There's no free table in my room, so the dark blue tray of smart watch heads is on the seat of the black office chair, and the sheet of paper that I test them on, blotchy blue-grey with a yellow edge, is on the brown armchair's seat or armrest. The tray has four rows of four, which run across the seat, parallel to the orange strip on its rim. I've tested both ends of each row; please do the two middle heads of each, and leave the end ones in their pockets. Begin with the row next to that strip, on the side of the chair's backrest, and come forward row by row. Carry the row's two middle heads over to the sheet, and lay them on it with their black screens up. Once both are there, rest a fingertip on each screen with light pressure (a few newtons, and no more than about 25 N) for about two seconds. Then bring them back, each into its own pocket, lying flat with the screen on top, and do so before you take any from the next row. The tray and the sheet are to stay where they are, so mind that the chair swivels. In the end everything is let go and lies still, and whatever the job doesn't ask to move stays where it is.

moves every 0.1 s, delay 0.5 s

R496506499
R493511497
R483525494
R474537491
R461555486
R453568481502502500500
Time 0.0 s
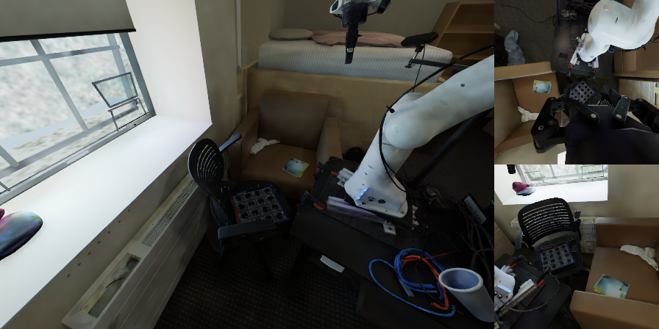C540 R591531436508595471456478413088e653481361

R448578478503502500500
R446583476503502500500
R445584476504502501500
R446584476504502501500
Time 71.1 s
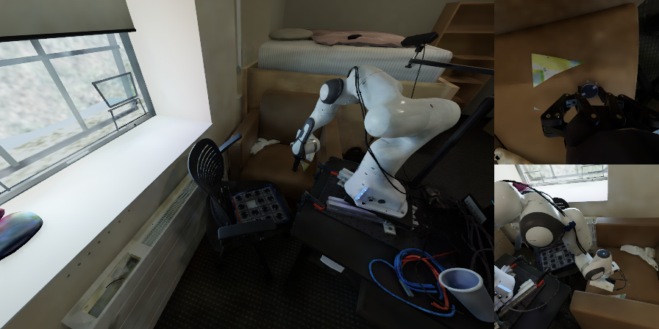C540 R591723508501600500454500411045e607560457

R500476500500501501506
R496461494
R492447486
R479439465
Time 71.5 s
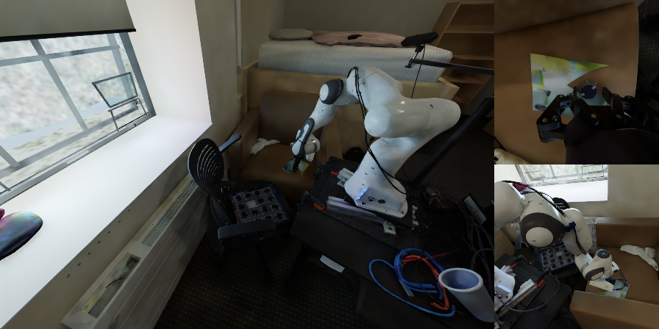C540 R591723508501600500454500411068e607560457

R468436448
R456445429
R449454417500503498500
R449465413500503497500
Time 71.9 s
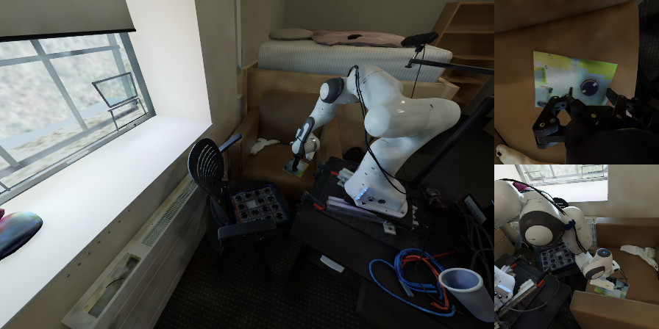C540 R590720509500600501454501411080e607557457

R451473414501503496500
R453478417501503497500
R455480421502504497500
R456481424502504498500
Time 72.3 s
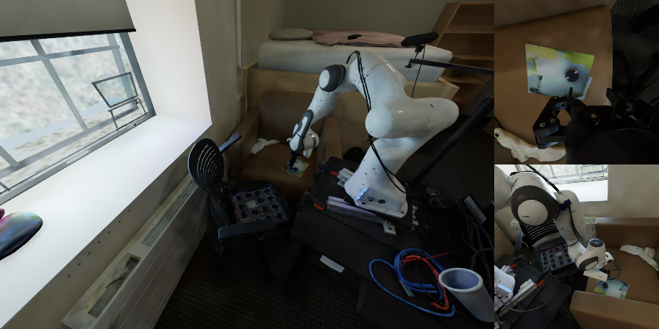C540 R578709498498600500456499410080e600545455

R456481427503504498500
R455481429503504498500
R453482429503504498500
R451482430502504498500
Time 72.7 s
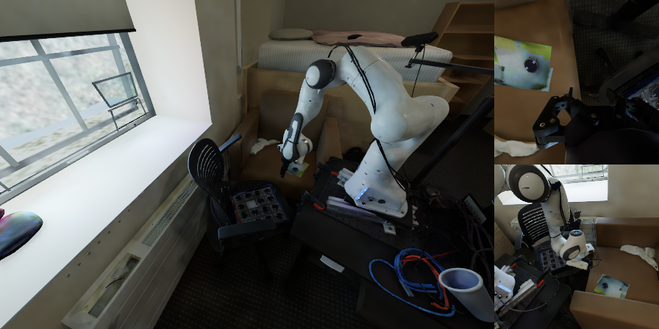C540 R559706472500600498456498410080e580538446

R450483429502504499500
R450485430502504499500
R451488430501504499500
R453494436501504498500
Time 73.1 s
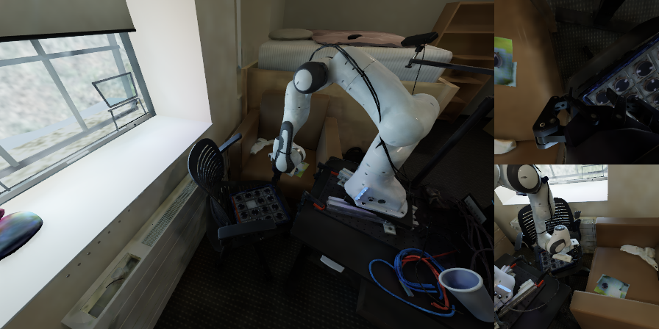C540 R543705449501600499456499410080e562537432

R455500442501504498500
R464510457501504498500
R473519469501504499500
R487526487501504499500
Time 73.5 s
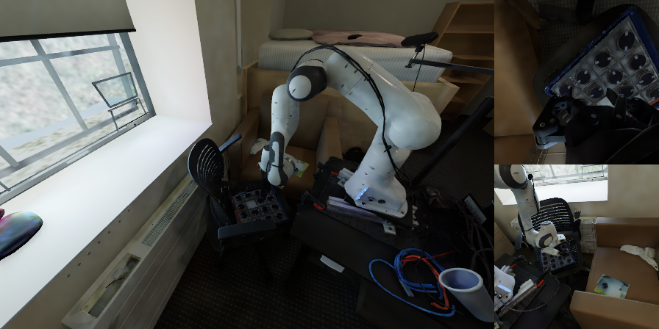C540 R526705426502600500456501410080e549536413

R496529500502504499500
R501525507502504499500
R502519509502504499500
R501510508502504500500
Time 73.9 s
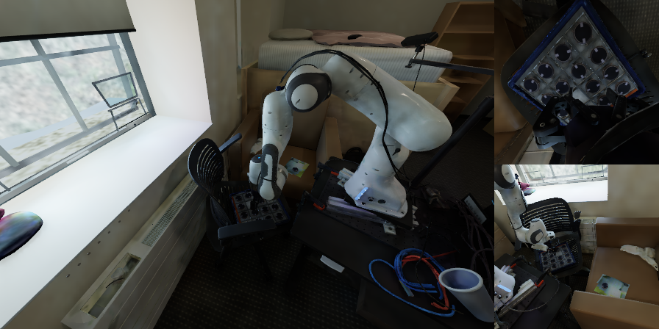C540 R513705408503600499456501410080e542537397

R500503507502503500500
R500498507501503500500
R500496507501503500500
R501495507501503500500
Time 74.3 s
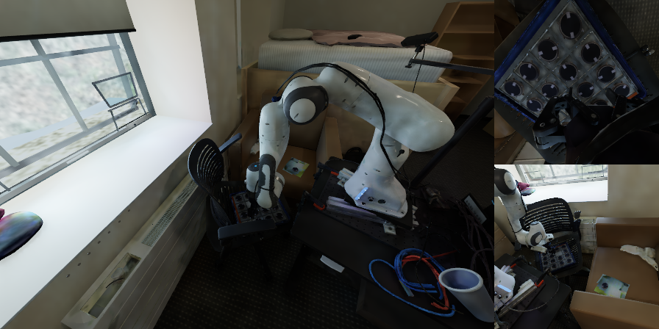C540 R510713402503600499456501410080e540545393

R502495506501503500500
R502496505501503500500
R502496503
R501496502
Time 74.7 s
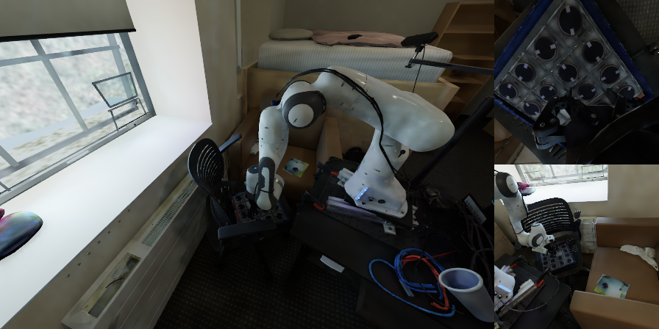C540 R509716403503600499456501410080e540548393

R501496500
R501496500
R501496499
R501496499
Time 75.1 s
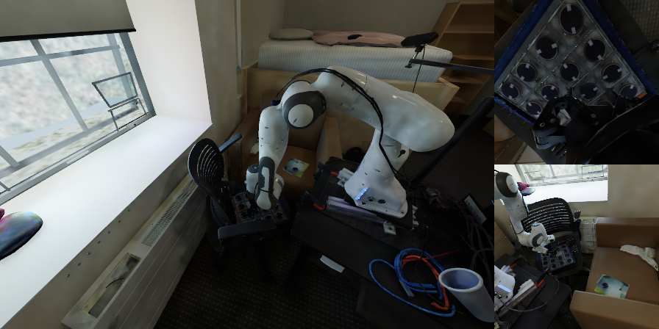C540 R509716404503600500454501411080e540548393

R502497499
R502498499
R501499499
hold
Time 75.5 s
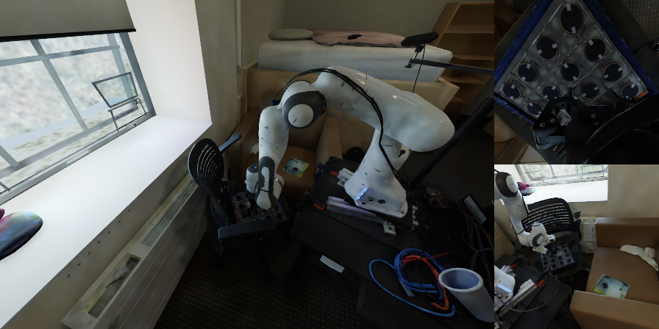C540 R509716404503600500453502412080e540548394

hold
hold
hold
R500501500500500500460
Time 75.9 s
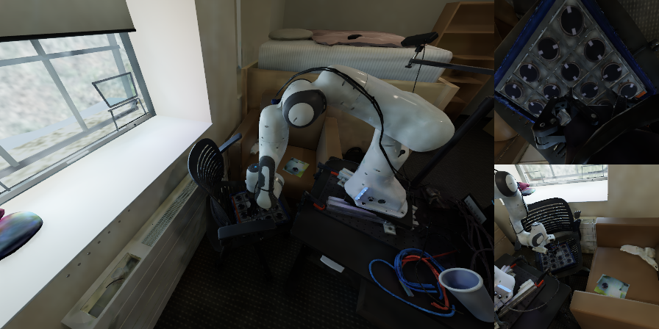C540 R510715404503600500453502412080e540547393

R500501500500500500460
R500501500500500500460
R501501500500500500460
R501501500500500500470
R500501500500500500480
